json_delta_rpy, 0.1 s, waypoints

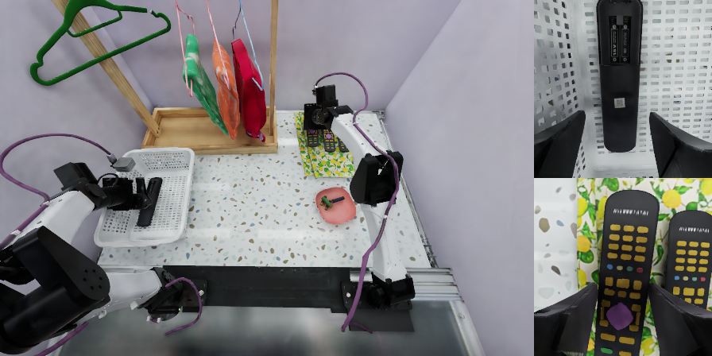R 639 -169 61, 71 4 -71, 6 -100 1, 51. L 273 472 68, 53 1 -85, 3 -100 1, 69. Camera 29 26 703, 47 0 -88, 1 -100 0

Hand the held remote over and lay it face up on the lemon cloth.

{"right": {"position": {"x": -1.9, "y": 0.1, "z": -0.5}, "rotation": {"roll": 0.1, "pitch": -0.7, "yaw": 1.5}, "grip": 0.12}, "left": {"position": {"x": 0.4, "y": 0.0, "z": -0.2}, "rotation": {"roll": -0.3, "pitch": -0.2, "yaw": 0.0}, "grip": 0.79}}
